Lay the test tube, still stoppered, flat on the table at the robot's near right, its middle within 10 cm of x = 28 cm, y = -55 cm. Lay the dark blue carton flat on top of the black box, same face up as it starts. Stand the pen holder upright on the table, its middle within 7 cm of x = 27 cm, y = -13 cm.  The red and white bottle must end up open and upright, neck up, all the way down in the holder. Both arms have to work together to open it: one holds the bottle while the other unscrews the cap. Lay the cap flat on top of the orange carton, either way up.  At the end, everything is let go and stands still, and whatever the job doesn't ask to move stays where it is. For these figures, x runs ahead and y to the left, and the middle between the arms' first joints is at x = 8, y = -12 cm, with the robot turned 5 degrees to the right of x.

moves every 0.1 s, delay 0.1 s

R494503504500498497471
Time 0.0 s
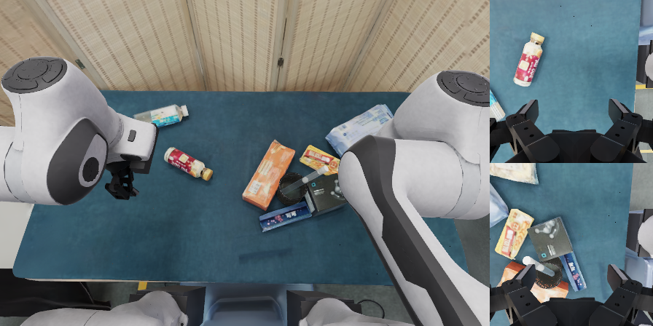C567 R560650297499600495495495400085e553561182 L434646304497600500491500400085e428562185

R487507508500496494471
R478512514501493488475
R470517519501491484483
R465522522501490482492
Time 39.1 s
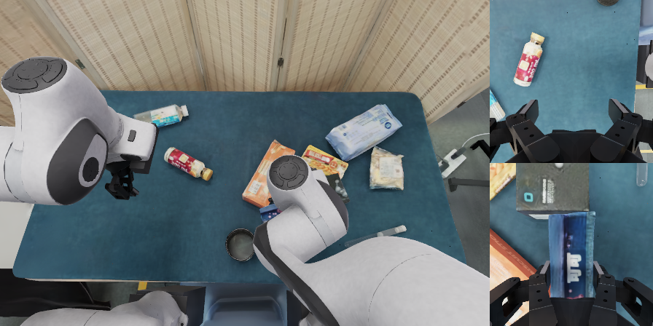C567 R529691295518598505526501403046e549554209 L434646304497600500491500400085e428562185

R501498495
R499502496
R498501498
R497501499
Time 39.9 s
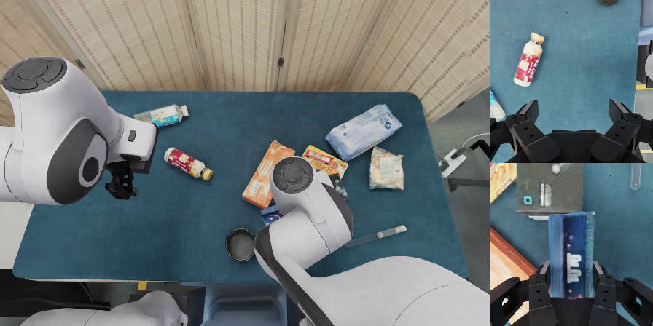C567 R530690293517598504527500404046e551554205 L434646304497600500491500400085e428562185

R499500502
R499500502
hold
hold
hold
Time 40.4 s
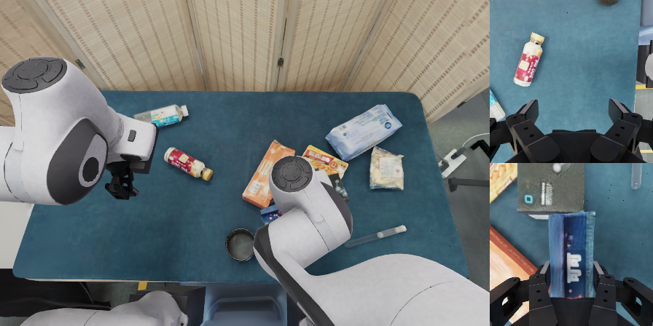C567 R529690294517598504527499404046e551554205 L434646304497600500491500400085e428562185

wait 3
R504500508
R507499515
R516498524
R524498531
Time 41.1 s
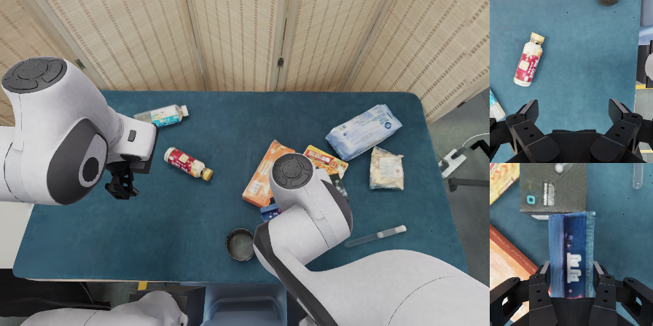C567 R530689296516599504526500403046e551554207 L434646304497600500491500400085e428562185

R534498531
R539498529
R542498523
R543497519
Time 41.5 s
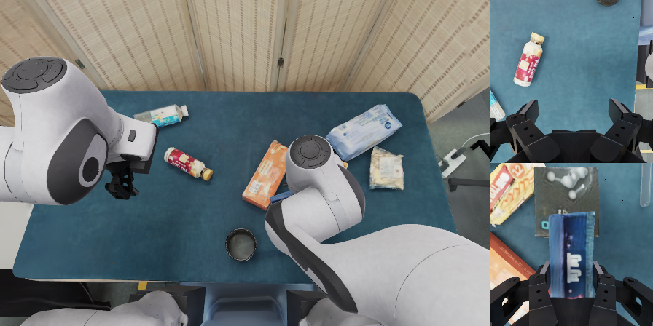C567 R540688304516599503525499403046e551554211 L434646304497600500491500400085e428562185

R543498516
R543499514502498498490
R531500510502498499490
R527505510502497499490
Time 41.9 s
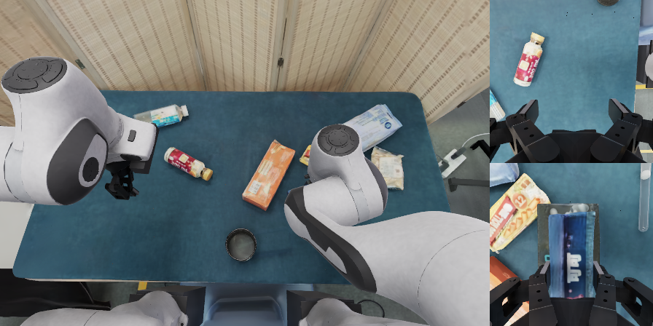C567 R552688307516599502525498403046e552553214 L434646304497600500491500400085e428562185

R523509510502497499490
R523512510502497499490
R517510509502498499490
R513512508
